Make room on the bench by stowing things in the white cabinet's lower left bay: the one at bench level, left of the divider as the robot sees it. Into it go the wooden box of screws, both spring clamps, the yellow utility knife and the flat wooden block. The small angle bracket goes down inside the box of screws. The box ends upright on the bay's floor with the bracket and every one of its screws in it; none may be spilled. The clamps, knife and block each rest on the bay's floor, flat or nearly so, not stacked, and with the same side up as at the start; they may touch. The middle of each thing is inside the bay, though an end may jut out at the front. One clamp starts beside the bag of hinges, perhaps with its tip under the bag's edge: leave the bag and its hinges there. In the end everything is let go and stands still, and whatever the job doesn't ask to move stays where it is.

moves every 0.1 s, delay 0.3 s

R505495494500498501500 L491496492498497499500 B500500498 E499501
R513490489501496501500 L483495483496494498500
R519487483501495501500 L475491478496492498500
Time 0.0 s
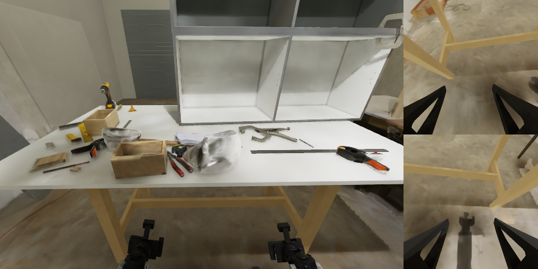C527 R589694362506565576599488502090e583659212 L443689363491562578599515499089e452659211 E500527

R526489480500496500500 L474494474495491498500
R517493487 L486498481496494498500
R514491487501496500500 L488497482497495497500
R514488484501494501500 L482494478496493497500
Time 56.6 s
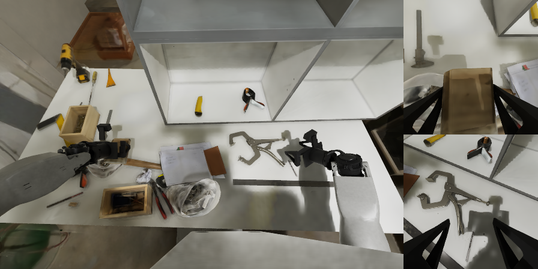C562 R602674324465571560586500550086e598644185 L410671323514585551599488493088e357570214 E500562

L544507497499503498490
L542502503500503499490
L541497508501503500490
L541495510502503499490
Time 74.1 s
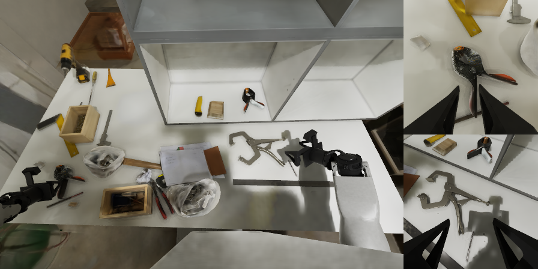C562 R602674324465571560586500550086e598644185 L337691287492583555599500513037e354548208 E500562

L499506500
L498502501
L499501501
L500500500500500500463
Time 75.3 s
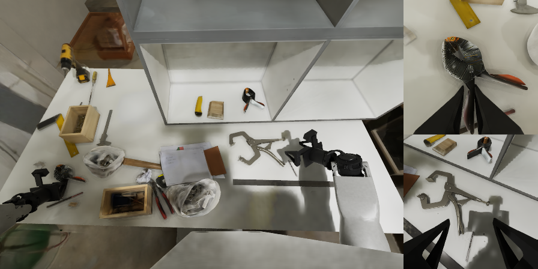C562 R602674324465571560586500550086e598644185 L340697287494583555599499512020e354553208 E500562

L493442504
L497459504
L498475504
L499490502
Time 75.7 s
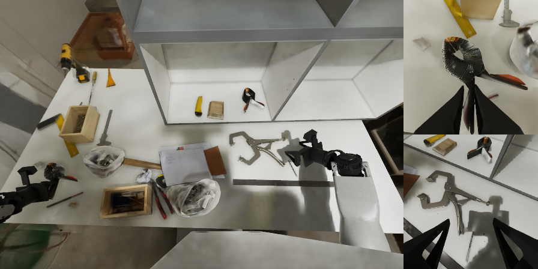C562 R602674324465571560586500550086e598644185 L340681285494584554599499513020e354539207 E500562

L503497501
L502498501
L501499501
L501499501
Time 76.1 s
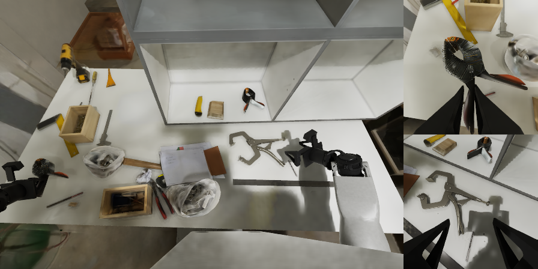C562 R602674324465571560586500550086e598644185 L338672286493584554599500513020e355530206 E500562

L501498502
L500498502
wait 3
L513492504500501500490
L526486509500503500490
L531484511501504500490
L527487512501504501490
L529494510500504501490
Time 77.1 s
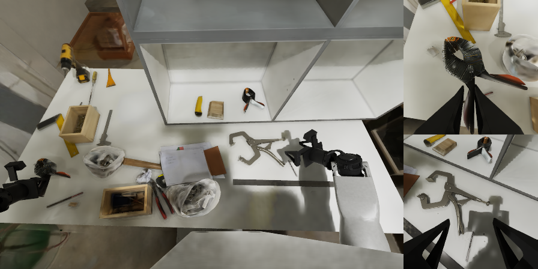C562 R602674324465571560586500550086e598644185 L342671287494584554599499512020e355530206 E500562

L534497511500504500490
L539498513500504499490
L537498513500504500490
L538499512500505500490
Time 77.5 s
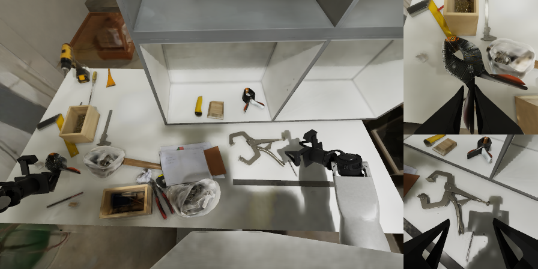C562 R602674324465571560586500550086e598644185 L353667291496584555600500507020e355528206 E500562

L538500512500505500490
L538500513500504500490
L538499513501504499490
L539499512501504499490
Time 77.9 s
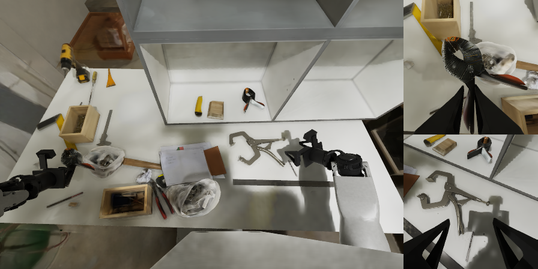C562 R602674324465571560586500550086e598644185 L367667296499584555600500502020e355531207 E500562

L537499512500504500490
L538499513500504500490
L539499513501504499490
L539500511501504499490
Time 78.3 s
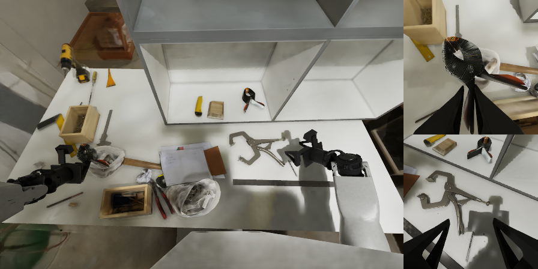C562 R602674324465571560586500550086e598644185 L381667300501584555600500497020e354536208 E500562

L538500511500504500490
L539500512500504500490
L540499513501504499490
L540500511501504499490
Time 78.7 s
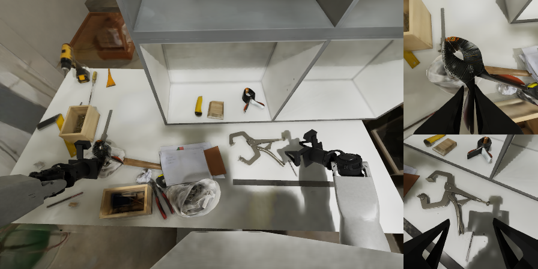C562 R602674324465571560586500550086e598644185 L395667305504584554600500493020e354544210 E500562

L540500510501504500490
L540500511501504500490
L540500511501504499490
L540500511501504499490
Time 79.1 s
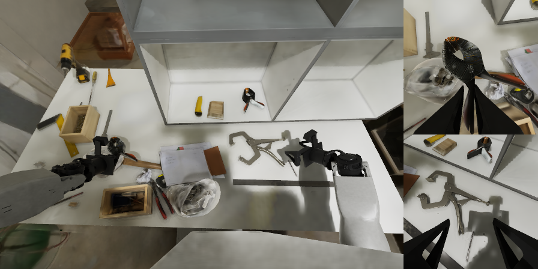C562 R602674324465571560586500550086e598644185 L409668309506584554599500488020e354554212 E500562

L540500511501504499490
L541500511501503499490
L541500510501503499490
L541500510501504499490
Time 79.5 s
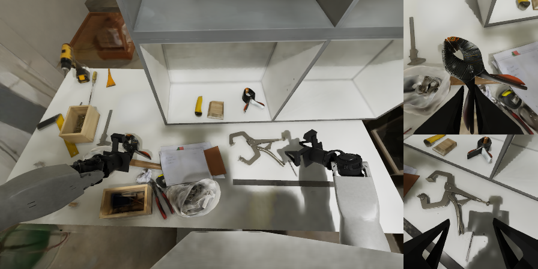C562 R602674324465571560586500550086e598644185 L423669312509584554599500483020e356566215 E500562

L540500510501504500490
L540500510501503500490e517540508
L542500509501503499490e519541507
L542503507500503499490
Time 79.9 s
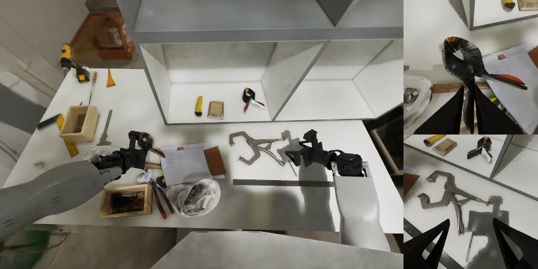C562 R602674324465571560586500550086e598644185 L437670316511584553598500479020e360579219 E500562

L541509500498503499490
L541504506500503499490
L538500511502503500490
L539499512502503500490
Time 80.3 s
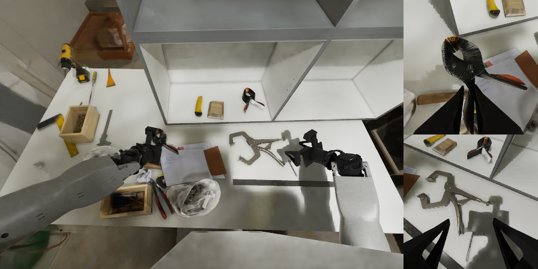C562 R602674324465571560586500550086e598644185 L453671319514584553597500475020e367593223 E500562

L540501509501503499490
L540502508500503499490
L539501509501503500490e529530511
L539501509e530529511
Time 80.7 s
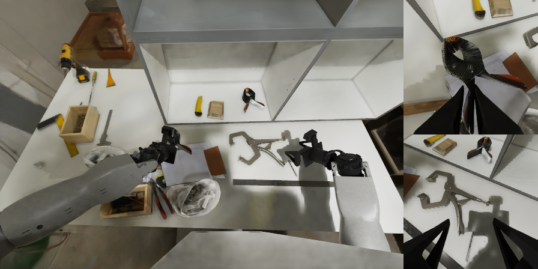C562 R602674324465571560586500550086e598644185 L467672322516583553596499472020e375605228 E500562

L540501508501502499490
L540502507500503499490
L539501509501503500490
L538500511501503500490
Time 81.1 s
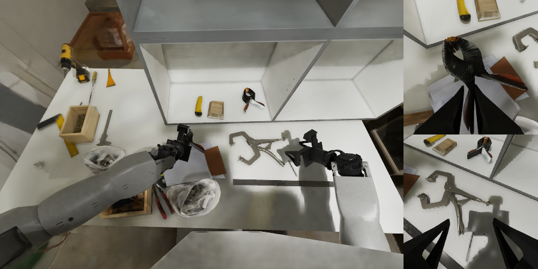C562 R602674324465571560586500550086e598644185 L481674325517583552595500469020e385616233 E500562

L540500509501503500490
L539500509501503500490
L539500509
L539500511501503500490
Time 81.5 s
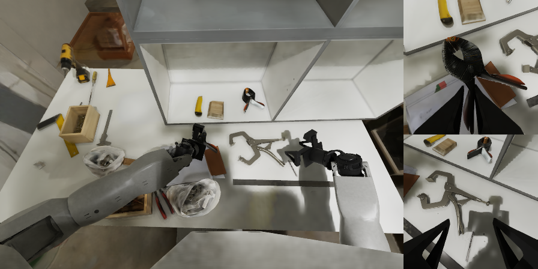C562 R602674324465571560586500550086e598644185 L496676327520584551594499465020e396624238 E500562

L539501512501503500490
L538500513
L537501516501502500490
L536501519e529502526
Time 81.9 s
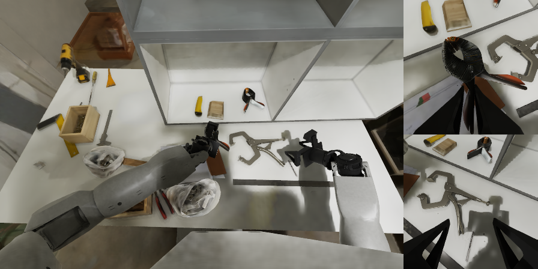C562 R602674324465571560586500550086e598644185 L510677331521584551592499462020e407630245 E500562

L534500521501502500490e527499527
L530498527
L527500531
L526501530
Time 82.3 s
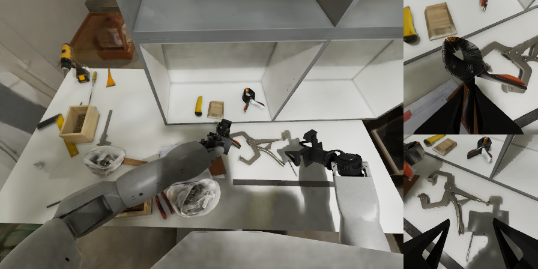C562 R602674324465571560586500550086e598644185 L523680336522584550591500459020e419633252 E500562

L522502532
L518502535
L514501536e521488526
L510500538501498500490e519487526
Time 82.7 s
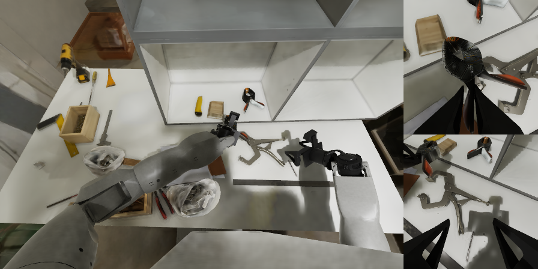C562 R602674324465571560586500550086e598644185 L533681347523584550591499459020e429632261 E500562

L507498542
L507500540
L508502538501498501490
L507503535
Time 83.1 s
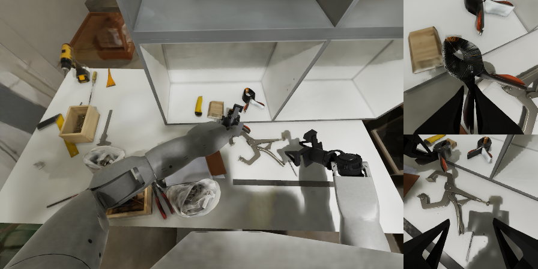C562 R602674324465571560586500550086e598644185 L538684360523584549591499459020e437629270 E500562

L508503528
L507501522501499500490
L503500515
L503504508e504492509
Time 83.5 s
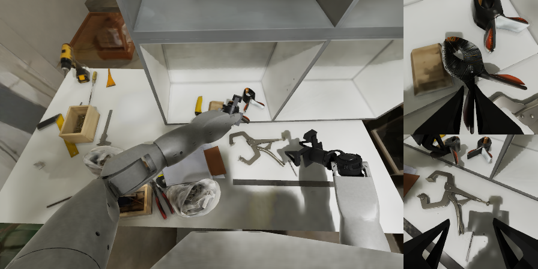C562 R602674324465571560586500550086e598644185 L539686374521584550592499462020e445625277 E500562

L502508505e502492508
L500507506
L499504507
L501503505
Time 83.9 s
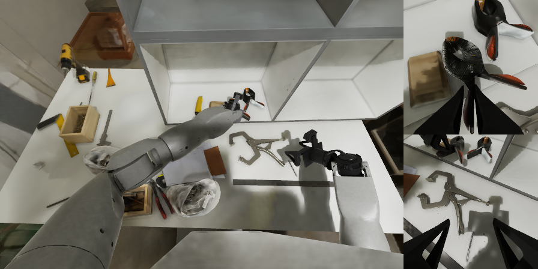C562 R602674324465571560586500550086e598644185 L541688379521584551593499462020e449623281 E500562

L502504502
L502505501
L501506501
L501504501
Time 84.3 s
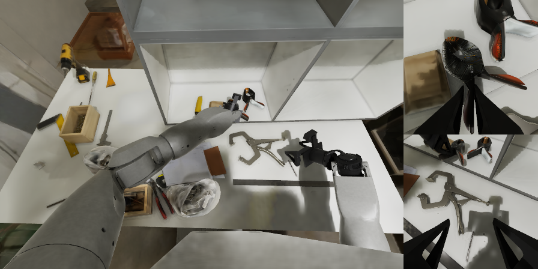C562 R602674324465571560586500550086e598644185 L540691381521584551593499463020e450622282 E500562

hold
L500500500501500501521
L500499501501500500521
L500499500501500500519
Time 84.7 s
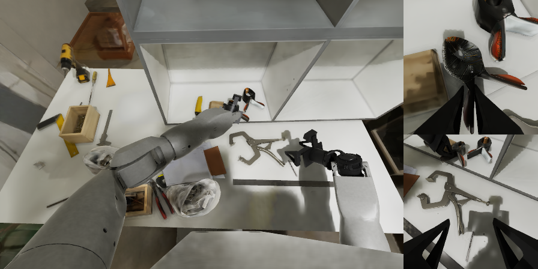C562 R602674324465571560586500550086e598644185 L541693381522584551593499463020e451622282 E500562

Le498496503
Le498496503
hold
L500498502
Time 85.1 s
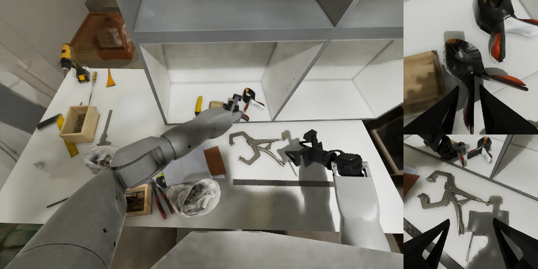C562 R602674324465571560586500550086e598644185 L541693381521583552593499463040e451622282 E500562

hold
hold
hold
hold
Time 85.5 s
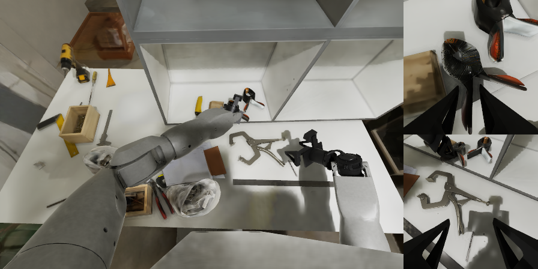C562 R602674324465571560586500550086e598644185 L542693381522583551593499463040e451622283 E500562

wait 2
L499486496
L499472493
L499469482
L493477474
L492490477500501500500
L491501471
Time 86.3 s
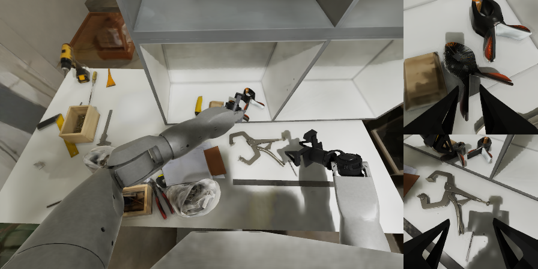C562 R602674324465571560586500550086e598644185 L543686379522583552593499463040e448621282 E500562

L489501466499502500500
L490497460
L491500475
L489501476500500500500
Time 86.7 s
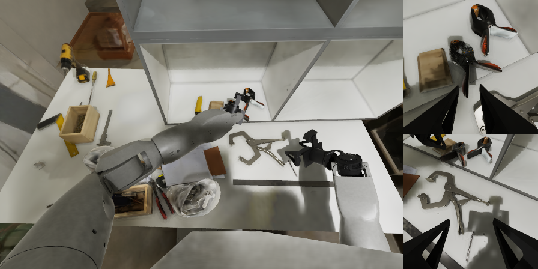C562 R602674324465571560586500550086e598644185 L540680370522582553593499462040e440623279 E500562

L486498471
L487494464501501500500
L477499467500500500511
L470499471500499500511
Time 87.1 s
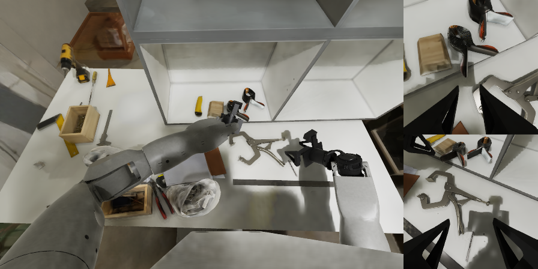C562 R602674324465571560586500550086e598644185 L536679359523582553592499461040e432626272 E500562

L467499474500498500506
L466499478500498500500
L464498482500497500500
L461498485500497501500
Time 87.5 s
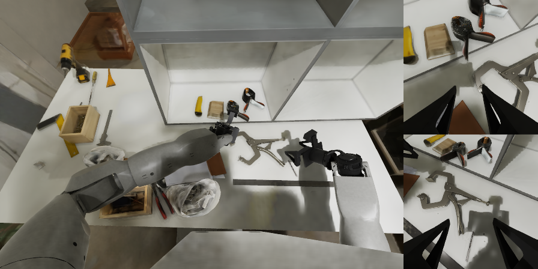C562 R602674324465571560586500550086e598644185 L529677347523581553592499461050e421627265 E500562

L460498488500497501500
L460498490500497500500e472494476
L460498492500496500500e473495475
L460501491499496501500
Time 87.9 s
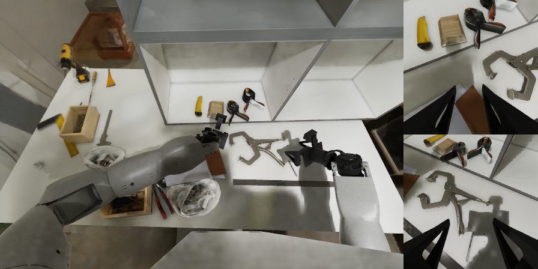C562 R602674324465571560586500550086e598644185 L516676340522581554593499464050e410625258 E500562

L461503490498497501500
L460500493499497500500
L458497496500496500500
L458498495500496501500e476488477
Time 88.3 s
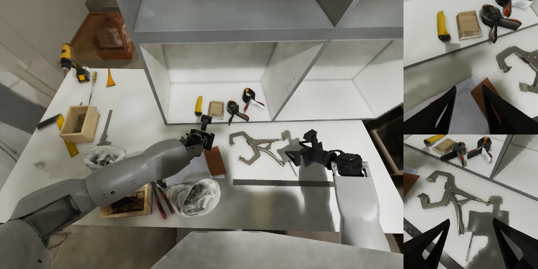C562 R602674324465571560586500550086e598644185 L501675338519581555595499469050e399622250 E500562

L460499493500497501500e478489476
L461501491499497501500
L461502490499497501500
L459500493499496501500
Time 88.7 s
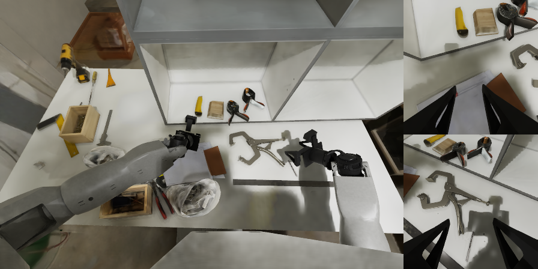C562 R602674324465571560586500550086e598644185 L485674337516581557597499474050e389616243 E500562

L459497496500496501500
L460498495500497500500
L460499494499497500500e481481480
L459499493499496501500e482481479
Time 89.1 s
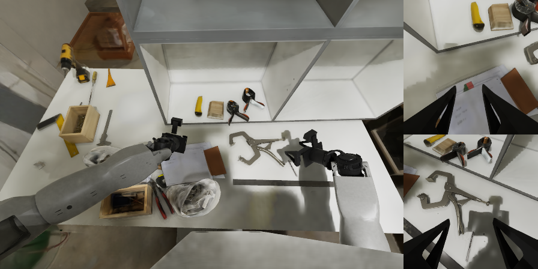C562 R602674324465571560586500550086e598644185 L471674334513581556598499478050e381610236 E500562

L460500492499496501500
L463502489498497500500
L459500492499497501500
L458498495500496501500
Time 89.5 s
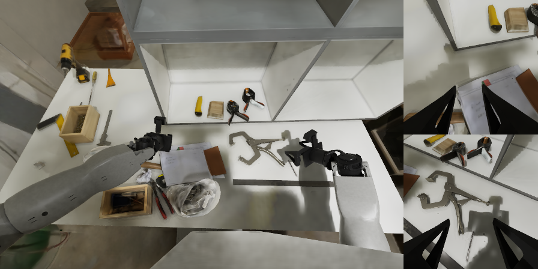C562 R602674324465571560586500550086e598644185 L456672334510581558599499483050e373603230 E500562

L459498495500496501500
L460499494499496501500
L459499494499496501500
L458499495499495501500
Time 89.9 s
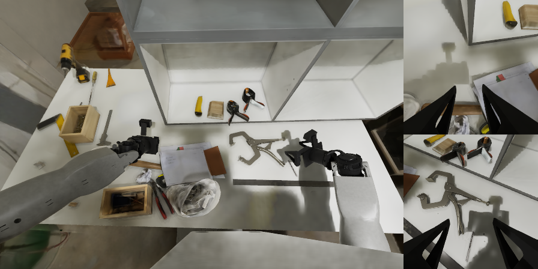C562 R602674324465571560586500550086e598644185 L442672331508582557599499488050e367593225 E500562

L458500495499495501500e490477487
L459500494499495501500
L459502492499495501500
L459503490498495501500
